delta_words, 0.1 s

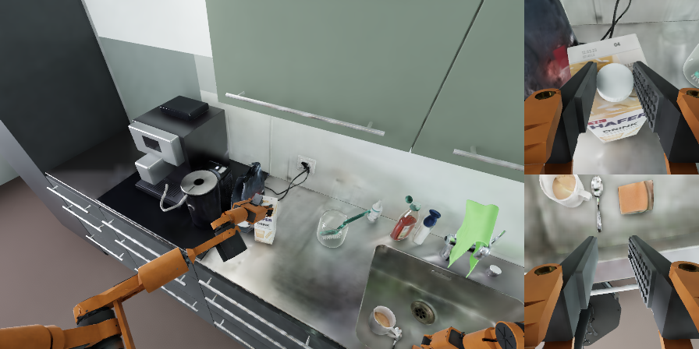R 460 816 182, 11 98 15, 79 1 -61, 27. L 10 698 617, 35 61 71, 88 5 -47, 31. Base. Camera 1098, 0 66 75, 100 0 0

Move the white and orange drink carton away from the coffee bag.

R tipaway 0 open 1 L right 1 up 2 tipaway 0 close 31 B500500500
